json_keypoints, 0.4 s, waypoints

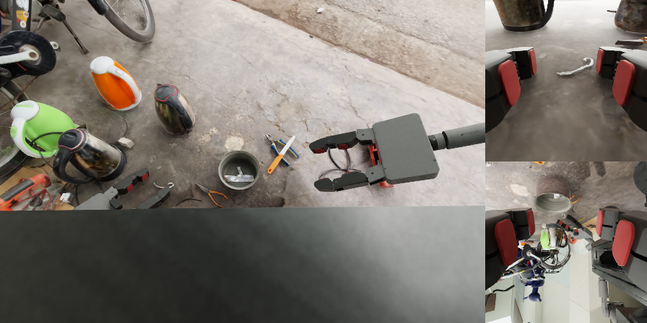R 424 -244 250, 1 85 -53, -100 1 1, 106. L 454 352 25, 72 -60 -35, -65 -76 -5, 106. Base. Camera 139 1 927, 41 -1 -91, -1 -100 0
{"right": {"points": [423.6, -345.5, 313.6, 487.3, -244.3, 249.9, 361.3, -242.8, 250.8]}, "left": {"points": [367.4, 423.8, 66.5, 412.6, 304.2, 21.7, 494.9, 399.5, 27.5]}, "base": [0.0, 0.0, 0.000]}

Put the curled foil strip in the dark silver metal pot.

{"right": {"points": [423.5, -346.0, 314.7, 487.3, -244.8, 251.0, 361.3, -243.2, 251.9]}, "left": {"points": [384.6, 418.7, 65.8, 432.9, 300.0, 21.6, 512.8, 397.2, 27.5]}}
